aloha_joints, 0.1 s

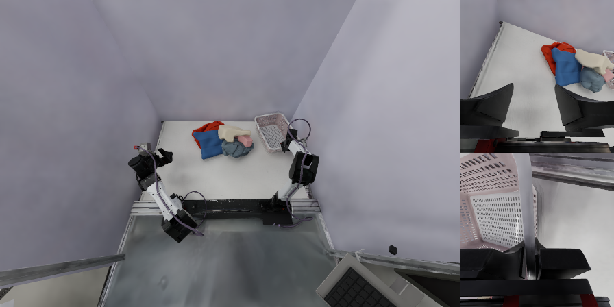R joints -14 101 66 -23 16 64, 410 -424 78, 45 -39 -81, -89 -21 -40, 11. L joints 42 41 36 -17 42 -5, 258 380 229, 96 -4 -27, 5 -94 33, 88. Camera -178 16 957, 52 -3 -85, -2 -100 3
[0.737, 0.723, 0.631, -0.291, 0.735, -0.089, 1.00, -0.246, 1.758, 1.156, -0.396, 0.282, 1.114, 0.13]

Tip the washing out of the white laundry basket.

[0.737, 0.723, 0.631, -0.291, 0.735, -0.089, 1.00, -0.252, 1.768, 1.143, -0.393, 0.298, 1.132, 0.00]
